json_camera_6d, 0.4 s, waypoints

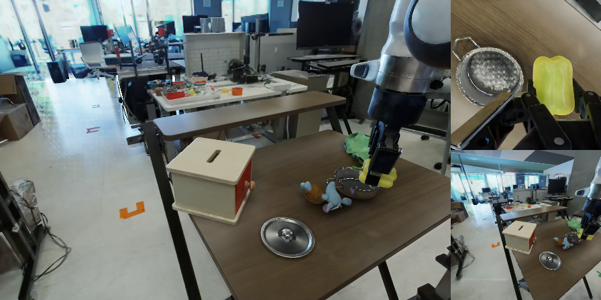R 286 46 465, 1 88 48, -45 43 -78, 40. Camera 356, -2 -89 -46
{"arm": {"position": [0.286, 0.046, 0.465], "rotation": [0.891, 0.211, -0.401, -0.453, 0.430, -0.781], "gripper": 0.040}}

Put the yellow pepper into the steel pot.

{"arm": {"position": [0.308, 0.027, 0.546], "rotation": [0.993, -0.077, 0.093, 0.118, 0.452, -0.884], "gripper": 0.000}}
